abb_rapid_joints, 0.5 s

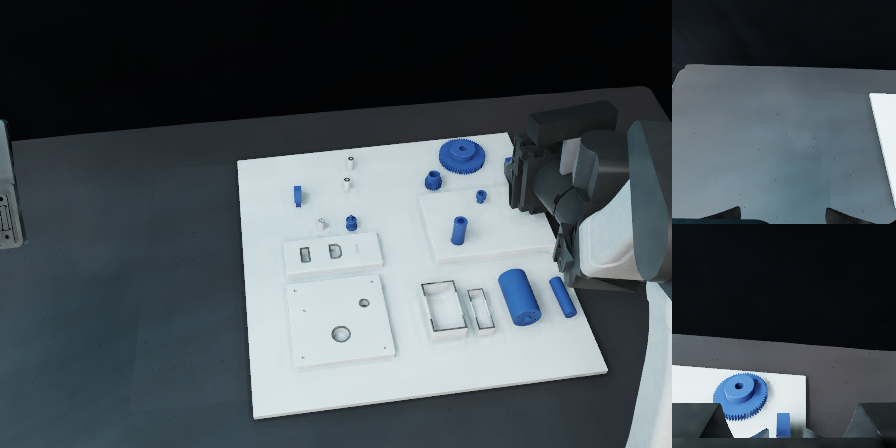R joints -14 120 50 56 -19 -5, 509 -329 35, 97 8 -22, 8 -100 1, 29. L joints 0 72 72 -41 -1 1, 338 257 225, 75 3 -67, 2 -100 -2, 73. Camera -112 -3 708, 64 -9 -76, -15 -99 -2
T_ROB_R: MoveAbsJ [-14.3,120.0,50.4,56.0,-18.5,-5.2], vmax, fine, tool0;
T_ROB_R: g_MoveTo 29.2;
T_ROB_L: MoveAbsJ [0.3,72.3,71.6,-41.1,-1.0,0.6], vmax, fine, tool0;
T_ROB_L: g_MoveTo 73.3;

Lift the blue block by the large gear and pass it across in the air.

T_ROB_R: MoveAbsJ [-14.4,120.7,51.4,54.2,-19.0,-5.3], vmax, fine, tool0;
T_ROB_R: g_MoveTo 30.5;
